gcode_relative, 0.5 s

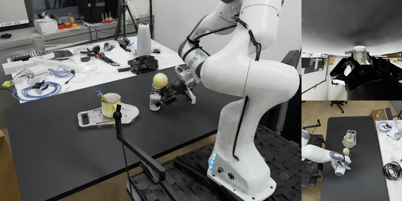R 509 -14 40, 19 84 -51, -98 22 -1, 53. Camera -427 556 683, 75 -43 -50, -50 -87 0

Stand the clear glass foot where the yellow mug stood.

G91 G1 X-0.3 Y0.1 Z-0.5 A-0.2 B0.2 C0.0 S13.9
